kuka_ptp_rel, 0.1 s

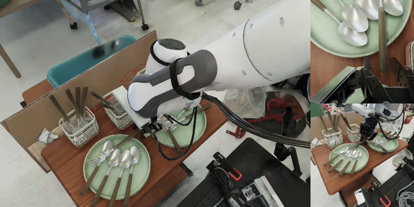R joints -29 31 28 -122 10 148 79, 574 41 54, 1 34 -94, 100 -5 -1, 39. Camera 236 252 822, 42 -35 -84, -64 -77 0

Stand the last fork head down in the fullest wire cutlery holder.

PTP_REL {A1 -0.13, A2 0.04, A3 0.13, A4 -0.06, A5 -0.12, A6 0.06, A7 0.09}
GRIP(38.8)
